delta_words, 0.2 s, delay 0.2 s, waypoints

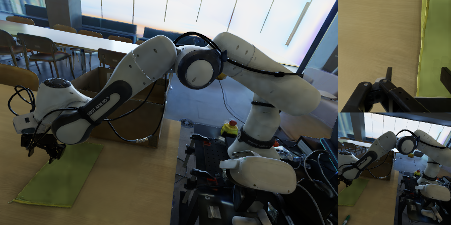R -412 547 456, -33 94 -3, 94 33 -4, 72. Camera 603, 8 50 86, 99 -16 0

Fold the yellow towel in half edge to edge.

R right 18 up 78 away 2 tipright 2 open 16
